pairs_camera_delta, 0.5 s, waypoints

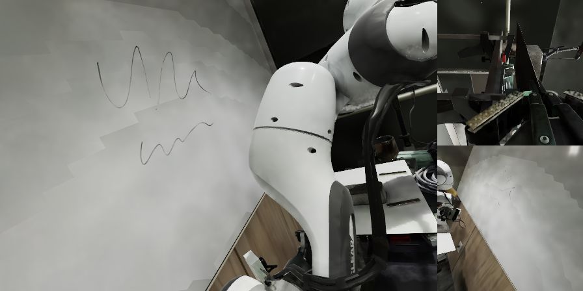R 247 195 483, 66 -46 60, -46 -87 -16, 4. Camera 428, -43 -88 -18

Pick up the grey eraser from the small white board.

position x=+9 y=+2 z=+0 rotation rx=+0.2 ry=-0.5 rz=-3.2 grip=-4
